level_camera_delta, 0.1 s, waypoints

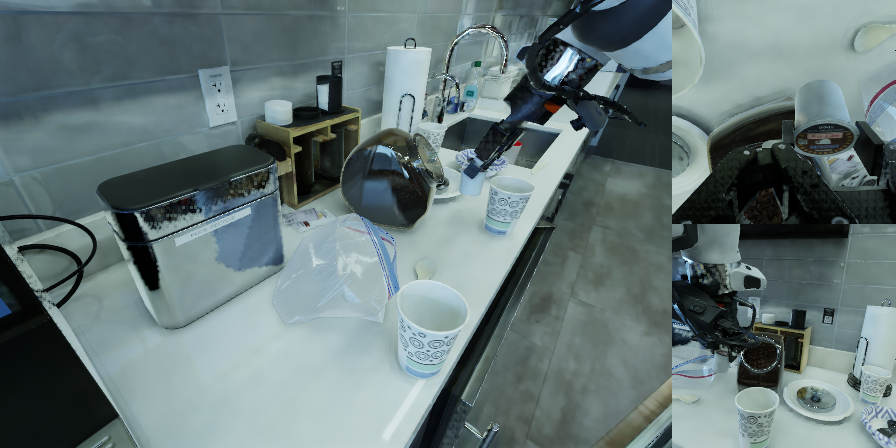R 260 239 555, -41 91 11, -64 -19 -74, 49. Camera 413, 0 54 84, 100 -1 0

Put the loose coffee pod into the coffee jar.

R502498514503491508461
